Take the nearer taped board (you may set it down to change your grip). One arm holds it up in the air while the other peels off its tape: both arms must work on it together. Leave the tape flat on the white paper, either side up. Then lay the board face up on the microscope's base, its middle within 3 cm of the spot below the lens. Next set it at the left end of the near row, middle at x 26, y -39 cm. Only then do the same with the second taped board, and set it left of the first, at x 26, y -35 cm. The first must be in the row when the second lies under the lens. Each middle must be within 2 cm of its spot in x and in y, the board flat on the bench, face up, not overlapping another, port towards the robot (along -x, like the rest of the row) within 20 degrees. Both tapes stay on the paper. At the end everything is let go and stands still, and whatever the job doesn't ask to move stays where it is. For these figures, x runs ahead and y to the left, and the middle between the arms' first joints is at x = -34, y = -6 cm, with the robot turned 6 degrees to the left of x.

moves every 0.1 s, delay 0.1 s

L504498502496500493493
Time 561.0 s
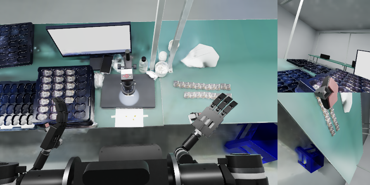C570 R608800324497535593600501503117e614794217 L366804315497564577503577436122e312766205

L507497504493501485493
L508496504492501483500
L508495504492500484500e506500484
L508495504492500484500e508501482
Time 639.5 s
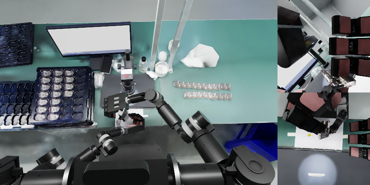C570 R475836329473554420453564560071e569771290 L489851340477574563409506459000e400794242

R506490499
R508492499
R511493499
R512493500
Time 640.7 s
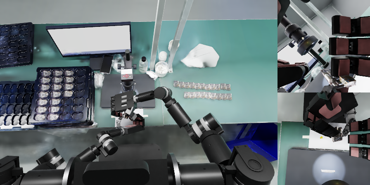C570 R487825328473554421453564560071e583776291 L489851340477574563409506459000e400794242

R512493499
R512493499
R508496500
R509496501
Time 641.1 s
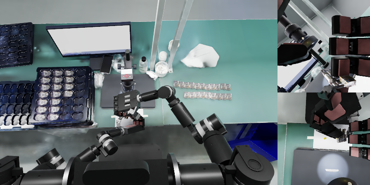C570 R492822327473554421453564560071e587777291 L489851340477574563409506459000e400794242

R511494500
R513494500
R513494500
R513494501
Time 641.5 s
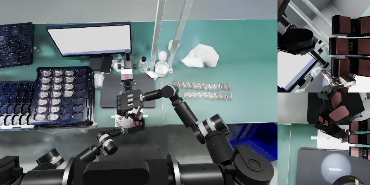C570 R497819327473554421453564560071e591778291 L489851340477574563409506459000e400794242

R512494501
R507497501
R508497500
R512496500
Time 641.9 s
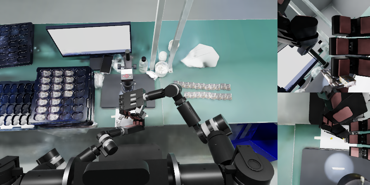C570 R501817328473554421453564560071e594778291 L489851340477574563409506459000e400794242

R514496500e506503496
R514496500e505503496
R513496500
R513496500
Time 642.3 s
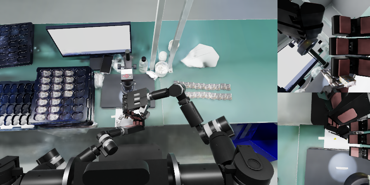C570 R507815328473554421453564560071e597779290 L489851340477574563409506459000e400794242

R513496500
R508498500
R508499500
R512499499
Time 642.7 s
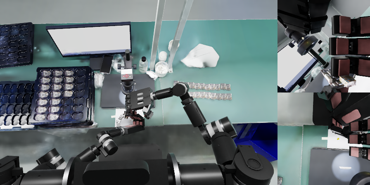C570 R511814328473554421453564560071e601779290 L489851340477574563409506459000e400794242

R515500499
R514500498
R514499498
R514499499
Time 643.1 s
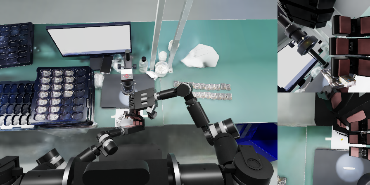C570 R517814327473554421453564560071e605780289 L489851340477574563409506459000e400794242

R513499499
R509500499
R508501499
R510500499
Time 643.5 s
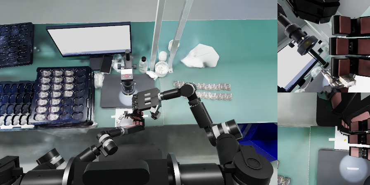C570 R522814327473554421453564560071e609780288 L489851340477574563409506459000e400794242

R510500499
R509501499
R508501499
R507500499
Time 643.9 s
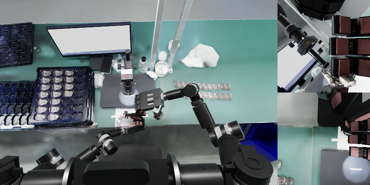C570 R526814327473554421453564560071e611781287 L489851340477574563409506459000e400794242

R506500499
R506501499
R506501499
R505500499
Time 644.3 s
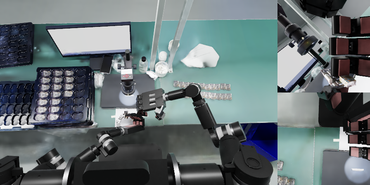C570 R528814326473554421453564560071e613781286 L489851340477574563409506459000e400794242

R504500499
R504500500
R504500500
R503500499
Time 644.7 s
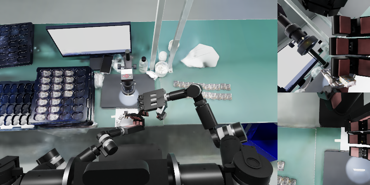C570 R530814326473554421453564560071e614781286 L489851340477574563409506459000e400794242

R503501499
R503501500
R502500500
R502500500
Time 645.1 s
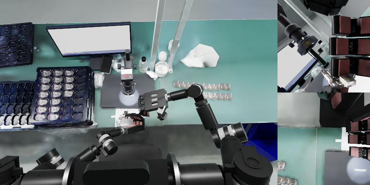C570 R531814326473554421453564560071e615781285 L489851340477574563409506459000e400794242

R503500499
R503500499
R502500500e497502498
R502500500e497502498
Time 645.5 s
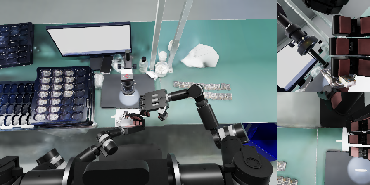C570 R532814326473555421453564560071e616781285 L489851340477574563409506459000e400794242

R502500499
R503500499
R502500500
hold
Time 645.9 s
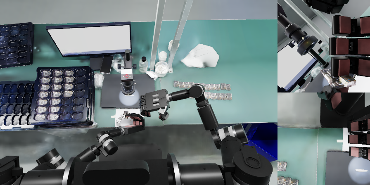C570 R533814326473554421453564560071e616782284 L489851340477574563409506459000e400794242

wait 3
L494498498498497496500
L489497496495494491500
L489499496495494492500
L489498496496493492500
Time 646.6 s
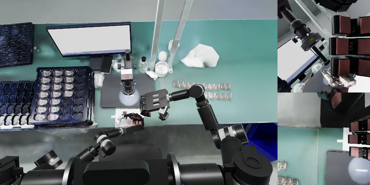C570 R533814326473554421453564560071e616782284 L487850339480578559412512454000e397794239

L488497495495491489500
L490499496495494492500
L490499496495494492500
L488497496495491489500
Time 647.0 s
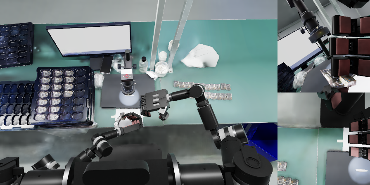C570 R533814326473554421453564560071e616782284 L482849337485584552420520444000e395795234

L490498496496493492500
L490498496496494492500
L488497496495492490500
L490499497496493492500
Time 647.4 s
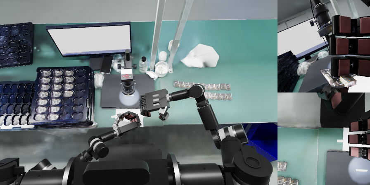C570 R533814326473554421453564560071e616782284 L478847336492589545430527434000e392796229

L490499497495493492500
L487498496494492490500
L490498496496494492500
L490498496496494492500
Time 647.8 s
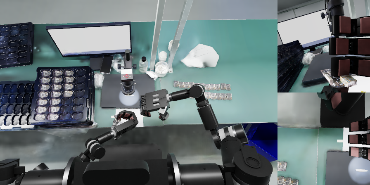C570 R533814326473554421453564560071e616782284 L473846334500592538442531425000e390796224

L488497496495491489500
L490498496496493492500
L495502503496494492500
L498505511495493490500
